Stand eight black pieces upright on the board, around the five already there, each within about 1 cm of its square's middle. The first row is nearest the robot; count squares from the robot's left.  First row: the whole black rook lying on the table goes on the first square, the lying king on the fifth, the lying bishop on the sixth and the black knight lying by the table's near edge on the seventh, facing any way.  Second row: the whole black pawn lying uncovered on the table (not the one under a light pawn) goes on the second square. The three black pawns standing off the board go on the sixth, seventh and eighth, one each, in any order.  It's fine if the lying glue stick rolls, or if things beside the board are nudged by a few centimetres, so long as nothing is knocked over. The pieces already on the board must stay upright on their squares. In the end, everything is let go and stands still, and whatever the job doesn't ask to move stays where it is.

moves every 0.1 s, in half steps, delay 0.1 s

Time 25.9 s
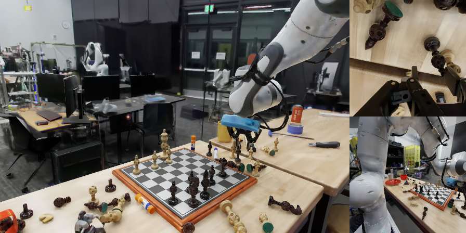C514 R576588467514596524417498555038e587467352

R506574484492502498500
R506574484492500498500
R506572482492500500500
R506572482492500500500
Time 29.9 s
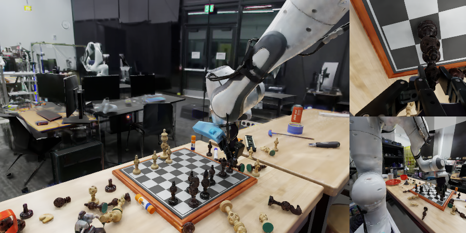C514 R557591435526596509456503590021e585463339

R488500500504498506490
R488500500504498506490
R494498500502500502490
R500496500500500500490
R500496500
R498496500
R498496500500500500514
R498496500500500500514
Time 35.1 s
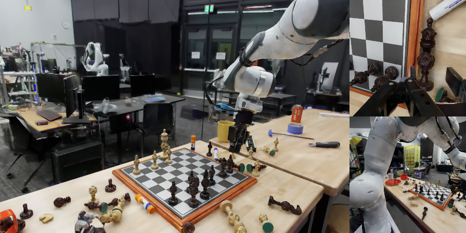C514 R564590455475594476567535565042e585475363

R492546486
R492544486
R490542488
R488536490
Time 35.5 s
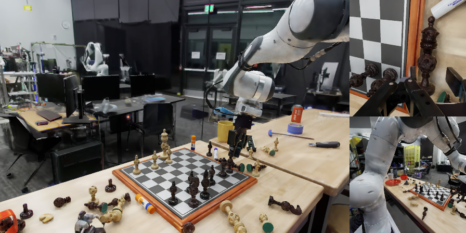C514 R563594454475593474567536565042e584476365

R488530490
R490526490
R492522490
R492522490
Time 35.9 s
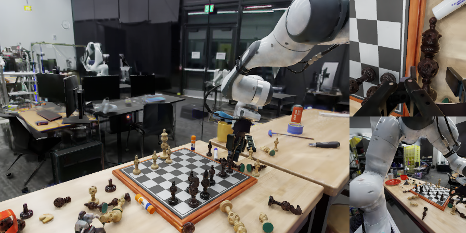C514 R562598453475593474567536565042e583477366

R492522490
R492522490
R492518492
R494514494
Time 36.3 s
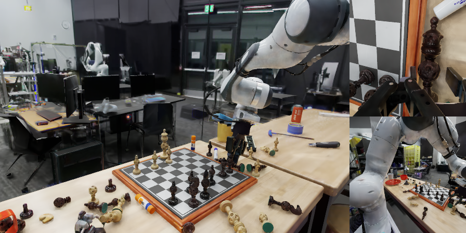C514 R562600452475593474567536565042e583477366

R494510494
R494508494
R494508494
R496506494
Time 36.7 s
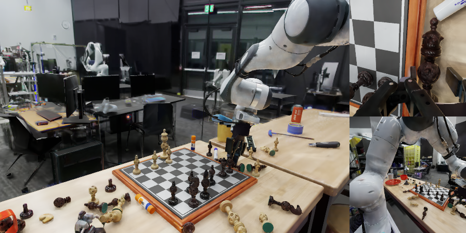C514 R561601452475593475567536565042e583477366

R498500494
R500496494
R500492496
R500490496
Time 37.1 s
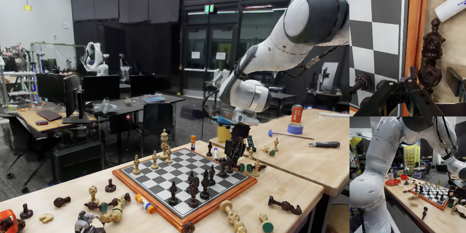C514 R561603452475594476567535565042e582477366

R500492498
R500496498
hold
hold
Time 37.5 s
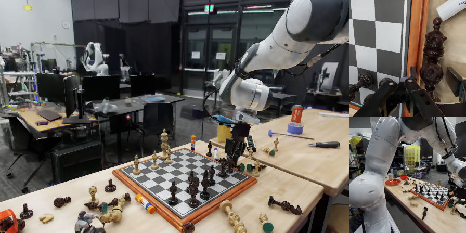C514 R561601451475594476567534566042e583476365

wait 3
R500504502500502498500
R500504502500504498500
R500506502
R500506500
R500504500500504500460
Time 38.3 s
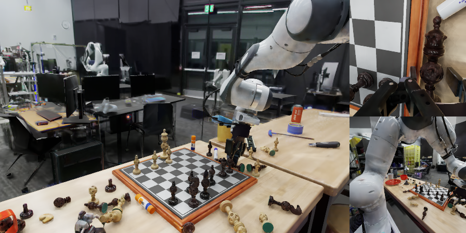C514 R561602451475594476568534565042e583476365

R500502502500502500460
R500502502500502500460
R500502502500502500469
R500502502500502500469
